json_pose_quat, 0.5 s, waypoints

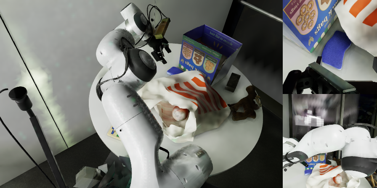R 675 256 124, 14 -64 -76, -99 -12 -8, 87. Camera -213 -4 868, 60 28 -75, 44 -90 2
{"arm": {"position": [0.675, 0.256, 0.124], "rotation": [0.202, 0.692, -0.633, 0.284], "gripper": 0.087}}

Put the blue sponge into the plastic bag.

{"arm": {"position": [0.707, 0.223, 0.035], "rotation": [0.205, 0.687, -0.642, 0.272], "gripper": 0.088}}
